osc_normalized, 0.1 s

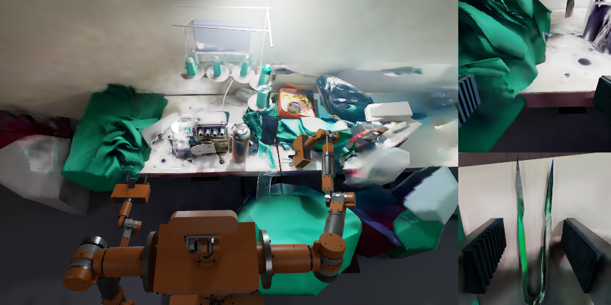R 578 -430 15, 2 26 -97, 100 -8 0, 44. L 458 389 78, 92 0 -39, -2 -100 -4, 88. Camera -120 -44 1336, 50 -3 -87, -2 -100 2

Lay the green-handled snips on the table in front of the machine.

[0.000, 0.000, 0.000, 0.000, 0.000, 0.000, 0.11, 0.000, 0.000, 0.000, 0.000, 0.000, 0.000, -1.00]
